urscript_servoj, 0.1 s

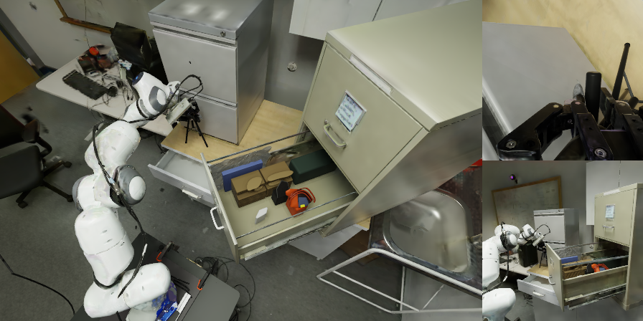R joints 48 36 -27 -72 -19 118 -18, 736 269 256, 44 -36 -82, -65 50 -57, 17. Camera 108 -350 1098, 49 28 -82, 50 -87 0
servoj([0.8333, 0.6309, -0.4773, -1.2625, -0.3284, 2.0589, -0.3182])
rq_move(203)

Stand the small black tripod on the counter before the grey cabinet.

servoj([0.8258, 0.6195, -0.4537, -1.3508, -0.3619, 2.1580, -0.2537])
rq_move(255)
